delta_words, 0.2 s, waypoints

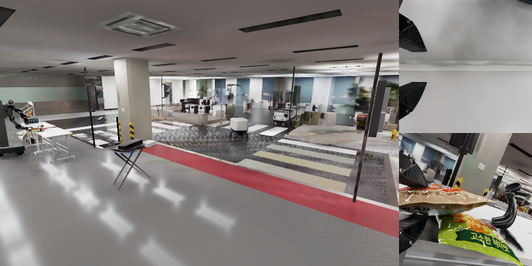R -4432 1081 5341, 91 13 39, 5 91 -41, 42. L -4975 1042 5838, 6 99 16, 96 -1 -30, 48. Camera 1100, 0 22 98, 100 0 0

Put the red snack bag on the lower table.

R left 3 down 9 away 3 tipleft 1 close 1 L left 2 down 23 away 5 cw 1 close 12
